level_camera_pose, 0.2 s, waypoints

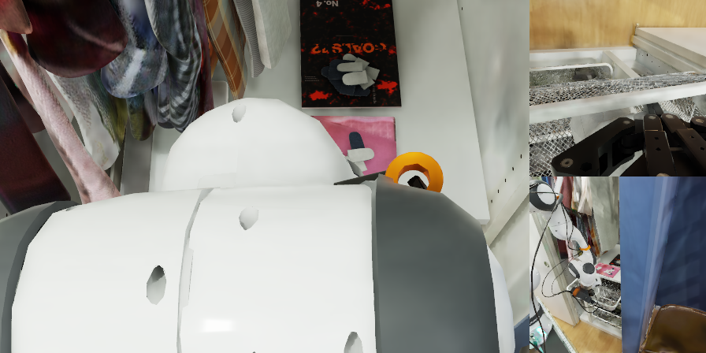R 24 937 188, -37 92 15, -93 -37 -6, 0. Camera 869, -2 90 44, 100 2 0
R506734297463592515407463494000

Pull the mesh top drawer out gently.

R506732297462591515407463494000
